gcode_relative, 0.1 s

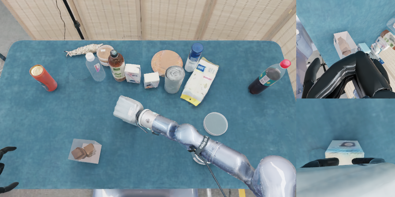R 460 76 88, 1 0 -100, 31 95 0, 23, tips -10 98 110, -24 120 137, -27 79 86, -39 82 70, -56 79 65. L 243 406 205, 37 -54 -76, 91 5 41, 99, tips 14 74 134, 26 160 137, 30 80 88, 41 83 68, 58 79 64. Camera 235 -11 846, 36 2 -93, 4 -100 0

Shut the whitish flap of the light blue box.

T1 G91 G1 X1.6 Y-17.1 Z11.7 A0.6 B0.5 C-2.3 S38.9
T1 M100 (thumb) -0.3 -0.6 1.2
T1 M100 (index) 0.0 1.5 0.4
T2 G91 G1 X0.0 Y0.0 Z0.0 A0.0 B0.0 C0.0 S100.8
